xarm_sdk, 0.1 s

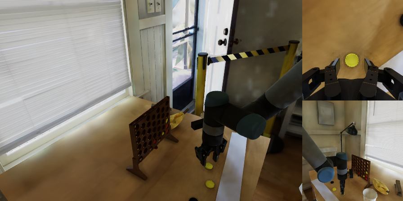R 484 -111 37, 0 -1 -100, -65 -76 0, 48. Camera 402 486 633, 43 -77 -47, -88 -46 -6
arm.set_servo_cartesian([484.3, -111.1, 36.8, 179.8, -0.3, -40.6])
arm.set_gripper_position(482)

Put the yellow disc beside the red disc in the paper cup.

arm.set_servo_cartesian([483.5, -110.3, 35.1, 179.8, -0.1, -40.6])
arm.set_gripper_position(483)
